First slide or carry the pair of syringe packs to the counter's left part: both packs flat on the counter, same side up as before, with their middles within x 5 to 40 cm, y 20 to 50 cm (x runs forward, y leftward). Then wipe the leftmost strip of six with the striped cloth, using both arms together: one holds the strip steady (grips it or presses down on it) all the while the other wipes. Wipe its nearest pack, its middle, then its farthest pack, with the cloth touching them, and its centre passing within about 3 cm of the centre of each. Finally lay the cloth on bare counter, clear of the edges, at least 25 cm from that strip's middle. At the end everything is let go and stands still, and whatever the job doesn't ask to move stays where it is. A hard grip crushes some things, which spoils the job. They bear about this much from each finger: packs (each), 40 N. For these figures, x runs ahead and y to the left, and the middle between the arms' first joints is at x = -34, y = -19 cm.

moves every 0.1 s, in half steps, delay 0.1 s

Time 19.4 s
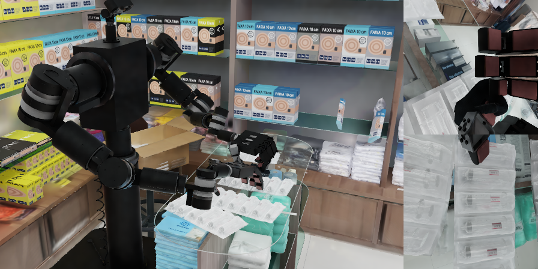C520 R526715651459553574585551512117e432668596 L565711693494559419400496504000e489684814

L495514491
L499506496
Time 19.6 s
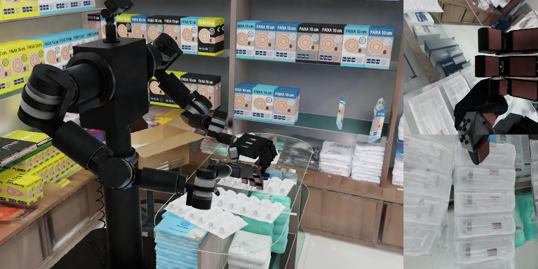C520 R526715651459553574585551512117e432668596 L564713692494559420400496504000e487685812

hold
hold
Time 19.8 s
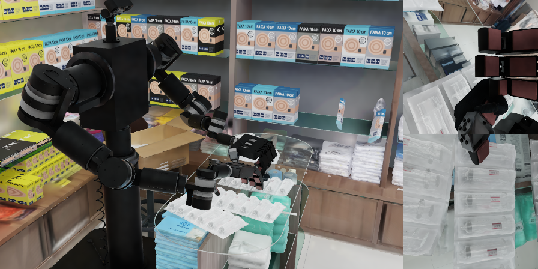C520 R526715651459553574585551512117e432668596 L564713692494559419400496504000e486685811

hold
L502500506
R499504498 L505500513
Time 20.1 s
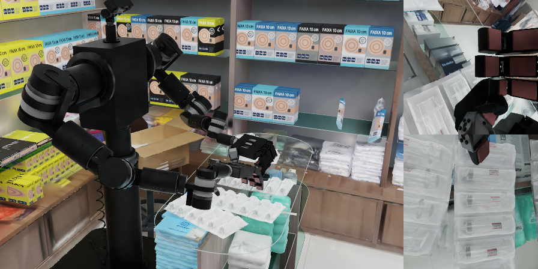C520 R526715651459553574585551512117e432668596 L564713692494559419400496504000e486685811

R499504498 L510498522
R500504500 L514498527
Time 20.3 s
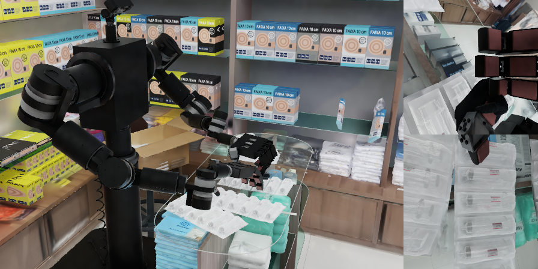C520 R526716651459553574585551512117e432668596 L565713693494559419400495505000e487685813

L514494527
L514488527
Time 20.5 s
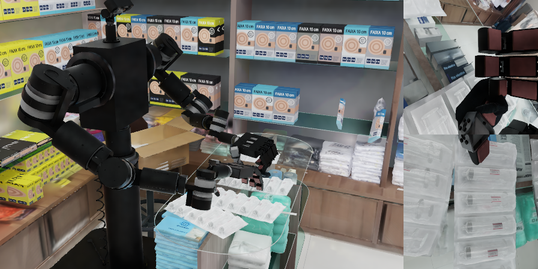C520 R526716651459553574585551512117e432668597 L566713696494559419400495504000e488685816

L521468518
L527450509500498500500
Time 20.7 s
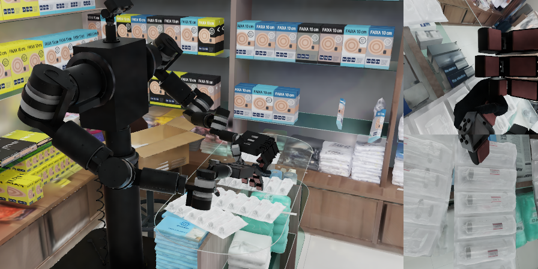C520 R526716651459553574585551512117e432668597 L568711699494559419400495504000e491683819

L555456480500492500500
L581468454500488500500
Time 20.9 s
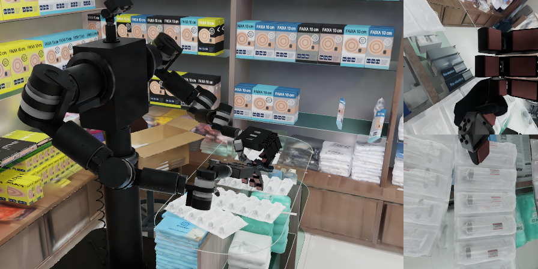C520 R526716651459553574585551512117e432668597 L572706699495559419400495502000e496680818

L590482444499488498500
L596498442499486498500
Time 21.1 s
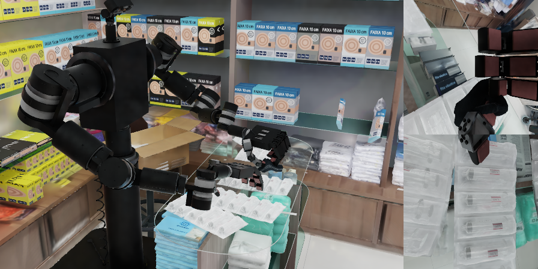C520 R526716651459553574585551512117e432668597 L582704693499559419400495498000e499677809

L564522447500490500500
L532536454500494500500
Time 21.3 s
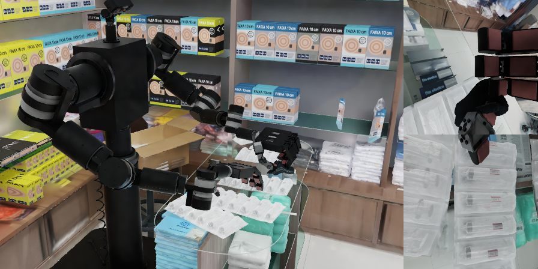C520 R526716651459553574585551512117e432668597 L591705687503559419400496493000e498674796

L513526476
Re495504510 L497528480e500488470
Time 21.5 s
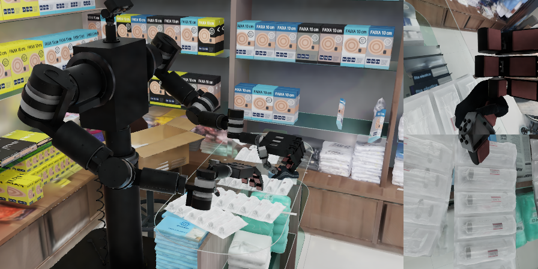C520 R526716651459553574585551512117e432668597 L594708684505558419401495491000e495673787

Re495504510 L496532478e513482478
L499520485
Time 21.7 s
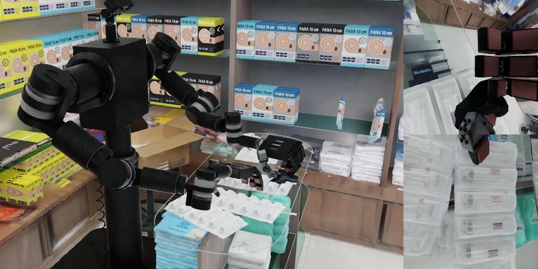C520 R526716651459553574585551512117e432668598 L593712681504558418401494490000e495672784

L499510492
L499504496
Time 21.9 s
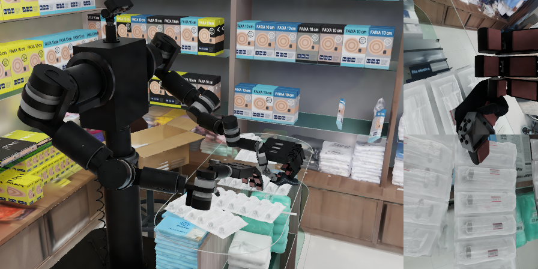C520 R526716651459553574585551512117e432668598 L593713680505559419401495490000e496670782

hold
hold
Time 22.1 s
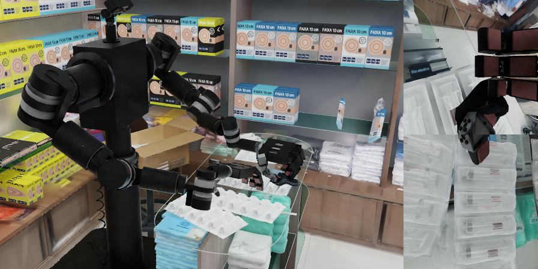C520 R526716651459553574585551512117e432668598 L593713680505559419401496491000e496670782

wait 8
L503500508
L507500512
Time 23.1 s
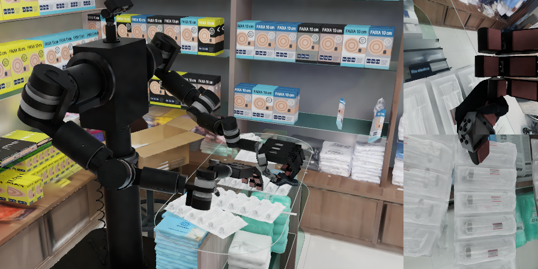C520 R526716651459553574585551512117e432668598 L593713680505559419401496491000e496670782

L510498522
L512498528
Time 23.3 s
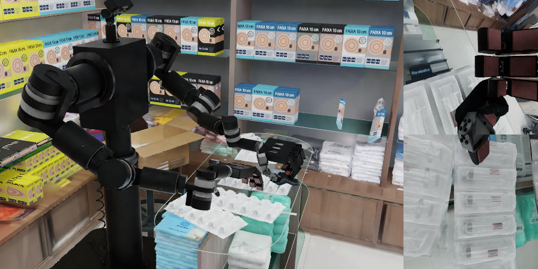C520 R526716651459553574585551512117e432668598 L594713681505559419401496491000e496671784

L514494527
L514488527
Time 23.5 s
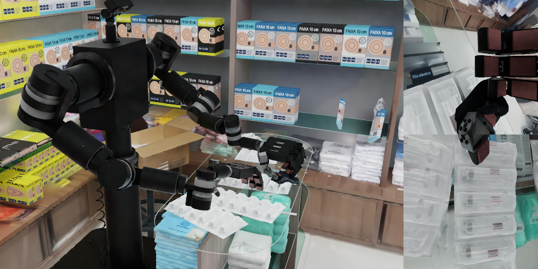C520 R526716651459553574585551512117e432668598 L595713684505559419401496491000e496672786

L510476528
L505478519
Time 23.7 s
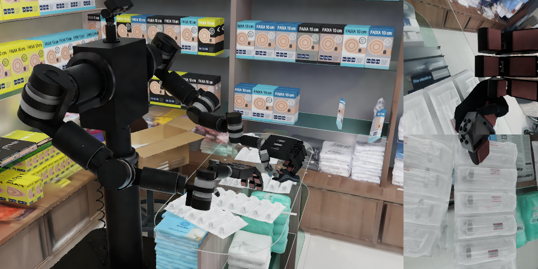C520 R526716651459553574585551512117e432668598 L597711688505560420400497491000e496673788

L505472519495500504500
L513466559
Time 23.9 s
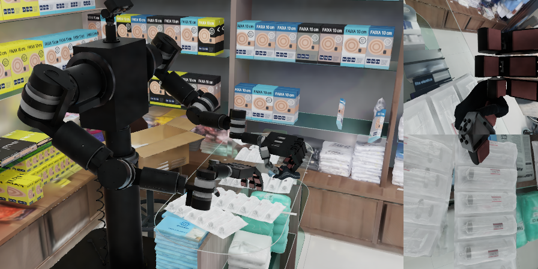C520 R526716651459553574585551512117e432668598 L597708690505559419401496491000e497674792

L520470595
L520486608501502497500
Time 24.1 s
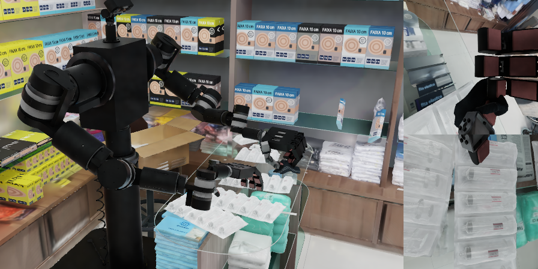C520 R526716651459553574585551512117e432668598 L599705697504559419401495491000e502674804

L521496610
R499482498 L521502610501502497500
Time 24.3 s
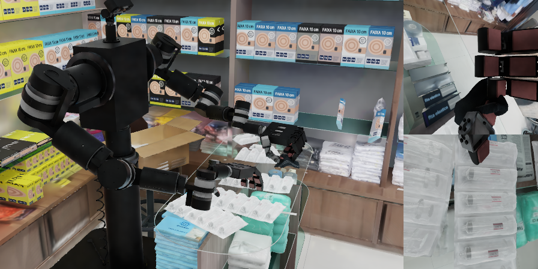C520 R526716651459553574585551512117e432668598 L601703709504559419400496492000e506673816

R499464498 L519504610501504497500
R493450488e492504490 L519504612
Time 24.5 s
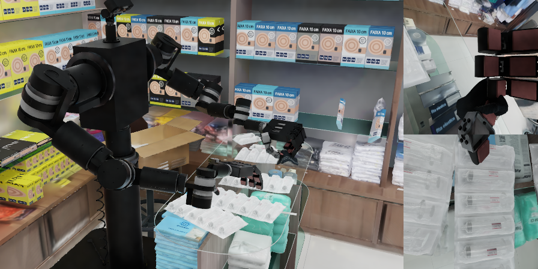C520 R526713651458552574585551512117e432668597 L603703721504559419400497494000e506672828

R485440478e488506483 L521502611501502497500
R476446464 L519502610
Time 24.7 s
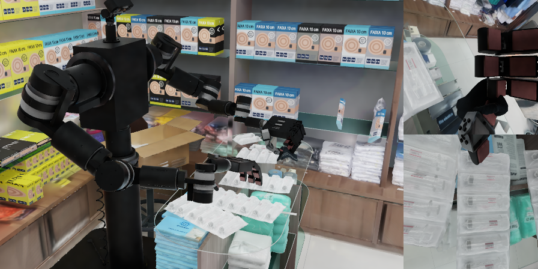C520 R525707650458553574585551512117e432669595 L605704733503559419400498495000e506671838

R470458453 L519504610503502497500
R466466448 L519504610
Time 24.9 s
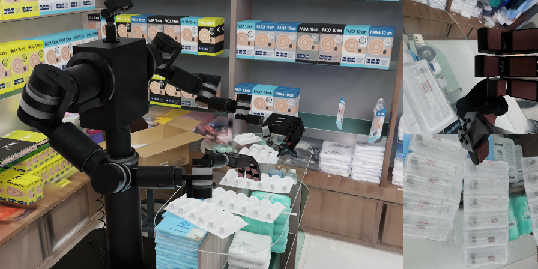C520 R522702646458552574585551512117e430669592 L606704745503559420400499496000e505669847

R463472445 L519504612
R467478450 L519502610501502497500
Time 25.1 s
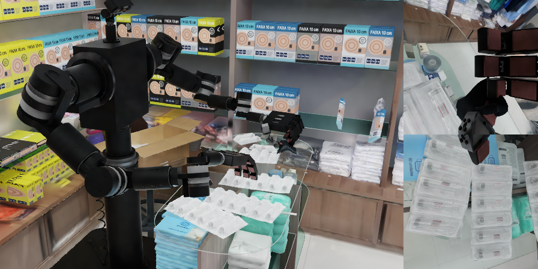C520 R518698640458553574585551512117e427670587 L608704757502560420400500497000e502668855

R472480457 L519502610
R480486467e483508489 L519504610502502499500
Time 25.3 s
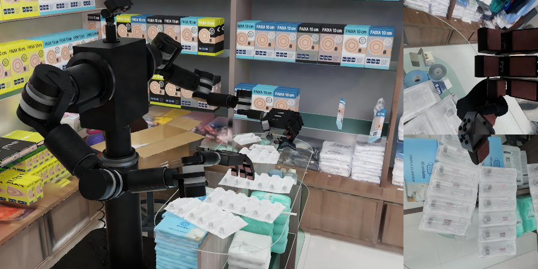C520 R514696635458553574585551512117e424671584 L610704768502560420400501498000e500666861

R485490478e488508496 L521504610
R493494492 L521510610502500499500
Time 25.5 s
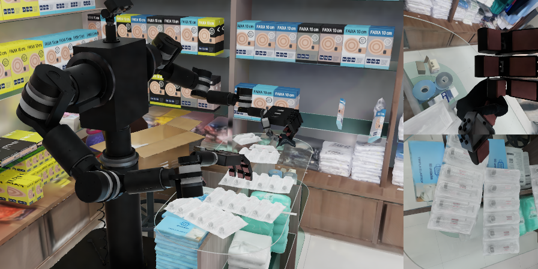C520 R512694632458553574585551512117e423672582 L612705780501560420400501499000e498665866

R499498496 L518518608504502499500
L514538584505502502500
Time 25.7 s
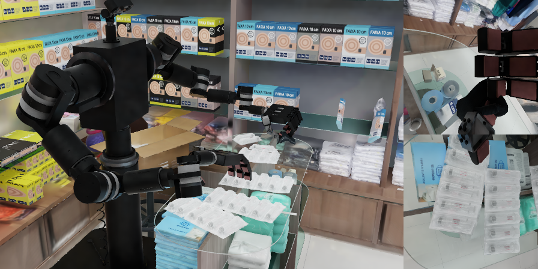C520 R511694631458553574585551512117e422672582 L614706792501561421400501500000e496664869

L511554560506500506500
L506546528506500506500
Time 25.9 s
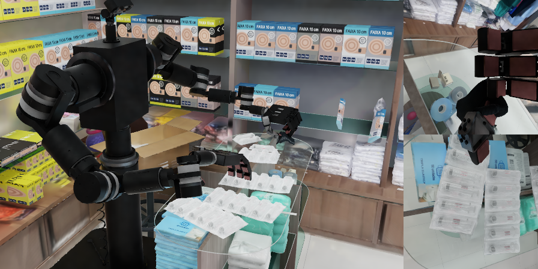C520 R511694631458553574585551512117e422672582 L615711801499563422400500501000e496663870

L502538506506500506500
L502520499
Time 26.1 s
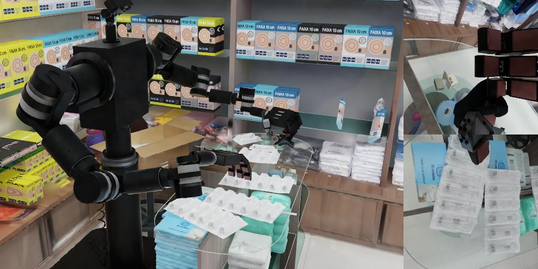C520 R511694631458553574585551512117e422672582 L616716803498565424400497501000e497663869

hold
hold
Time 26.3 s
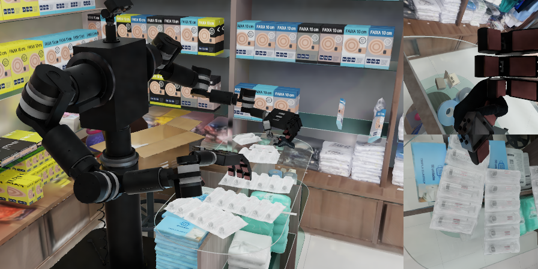C520 R511694631458553574585551512117e422672582 L616718803497566424400496501000e498663868

hold
L500500500500500500540
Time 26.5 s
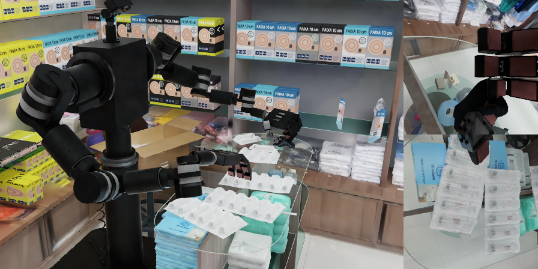C520 R511694631458553574585551512117e422672582 L616718803497566425400496501000e498663868

L500500500500500500540
L498500501500500500538
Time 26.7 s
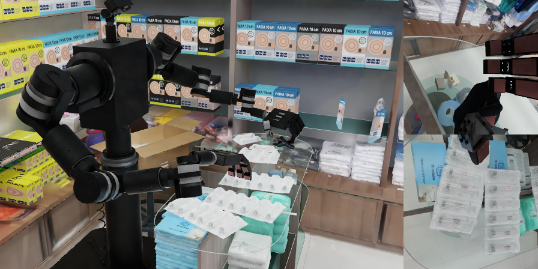C520 R511694631458553574585551512117e422672582 L616718803497566425400496501034e498663868

L498500501500500500524
L500498500500500500507
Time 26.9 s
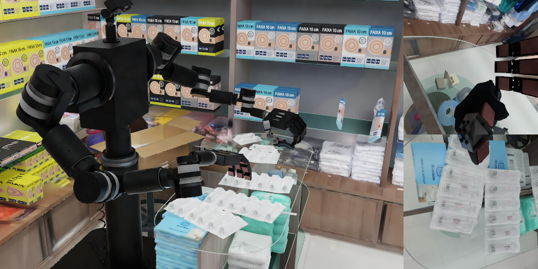C520 R511694631458553574585551512117e422672582 L616718803497565424400496501062e498663868

L500496500
L496488501
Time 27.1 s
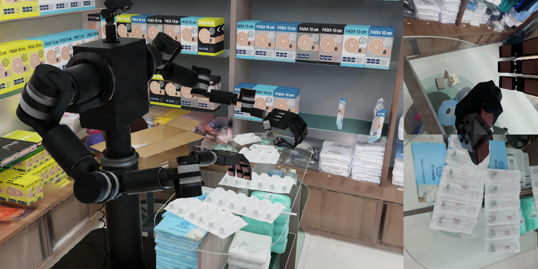C520 R511694631458553574585551512117e422672582 L616718803497565424400496501065e498663868

L494478502
L494466502
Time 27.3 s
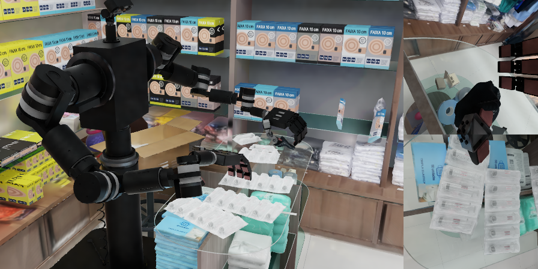C520 R511694631458553574585551512117e422672582 L615716803497565424400496501065e497662870

L492456503
L491456503
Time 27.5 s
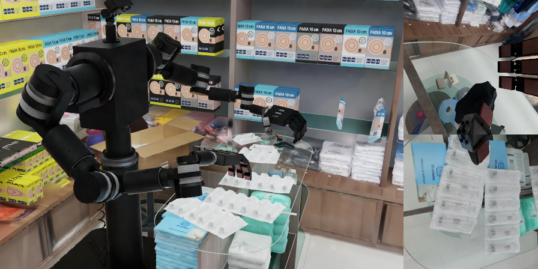C520 R511694631458553574585551512117e422672582 L615712803497565424400496501065e497661872

L491458503
L495470504
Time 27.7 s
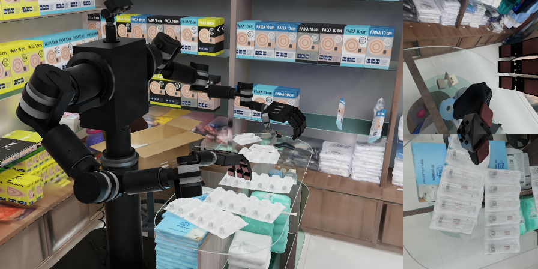C520 R511694631458553574585551512117e422672582 L613707803497565424400496501065e496658876

L499482503
L500492500
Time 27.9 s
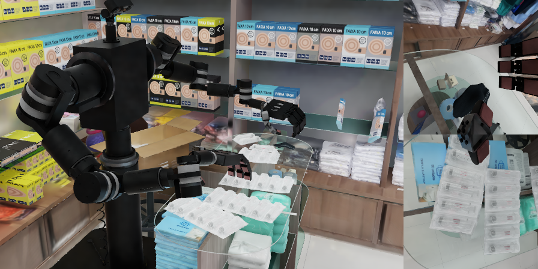C520 R511694631458553574585551512117e422672582 L613704804497565424400496501065e496657877

hold
hold
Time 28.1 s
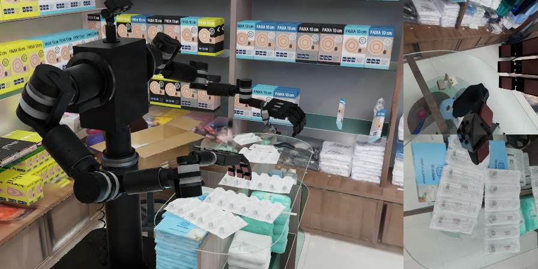C520 R511694631458553574585551512117e422672582 L613704804497565424400496501065e496657878

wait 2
R518506515501504497500
R534510528501506497500
R548514544500508500500
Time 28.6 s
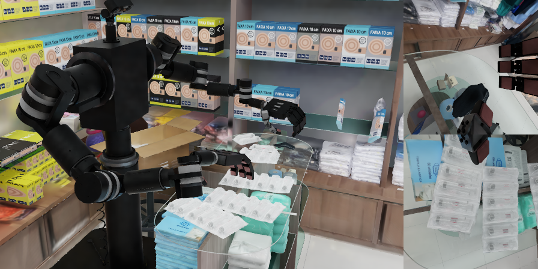C520 R514695633461553575586550510117e423672584 L613704804497565424400496501065e496657878

R563516556500510500500
R565516562500510500500
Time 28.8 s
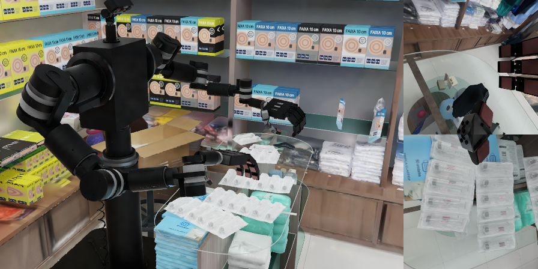C520 R520696638464553577587550507117e426671588 L613704804497565424400496501065e496657878

R565518562500512500500
R562524558500510500500
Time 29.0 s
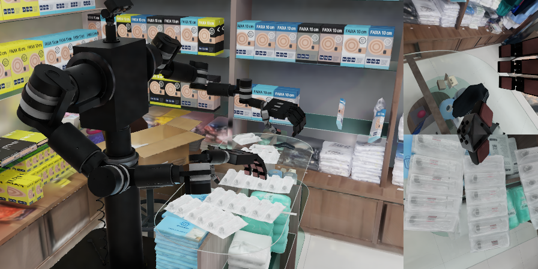C520 R528698644467553578587550502117e430669593 L613704804497565424400496501065e496657878

R557532558500508500500
R546538549500506500500e524482561
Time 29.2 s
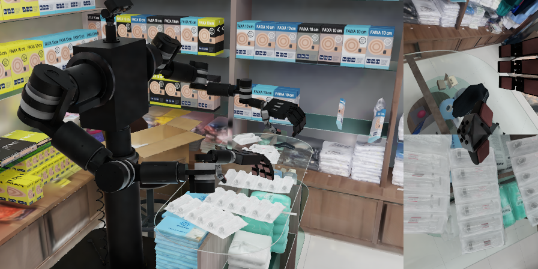C520 R535702650471553579587549499117e433667599 L613704804497565424400496501065e496657878

R532544542501504502500e520482555
R520536531
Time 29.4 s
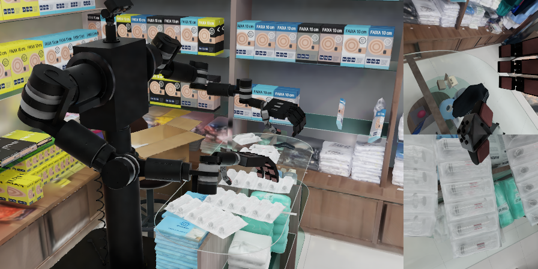C520 R540706655472554579587549497117e436665605 L613704804497565424400496501065e496657878

R509528518
R503524508
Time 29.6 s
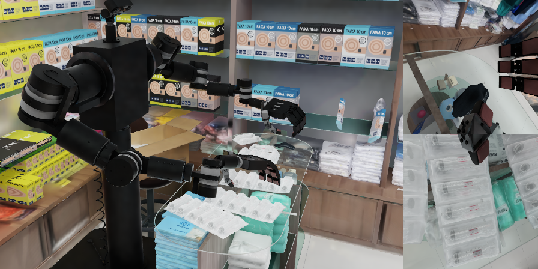C520 R542710658473553580587550497117e437664608 L613704804497565424400496501065e496657878

R499520503
R500514500
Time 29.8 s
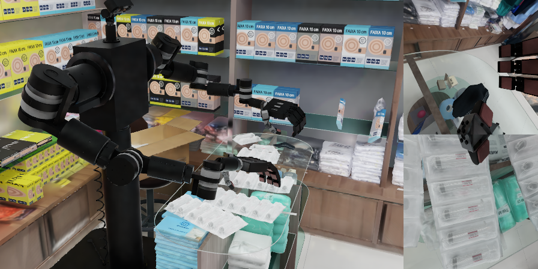C520 R542713658473553580587550497117e438663609 L613704804497565424400496501065e496657878

R499512498
R494508496500504500500
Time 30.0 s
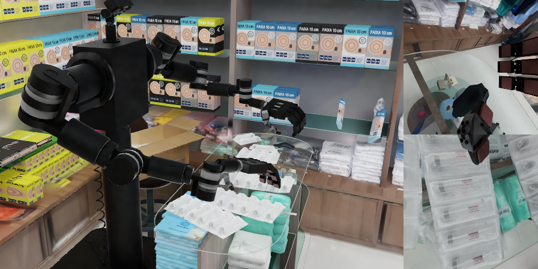C520 R542714658473553580587550497117e438663609 L613704804497565424400496501065e496657878

R490504495
R485504495500506500500
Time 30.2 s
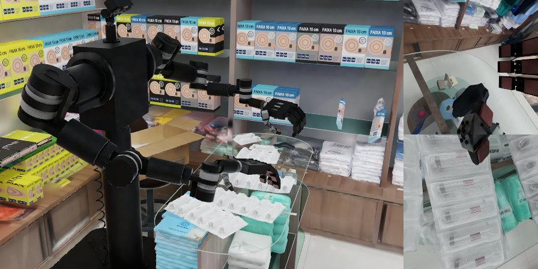C520 R541714658474553581587550495117e436665609 L613704804497565424400496501065e496657878

R483502493500510500500
R482504492499508498500
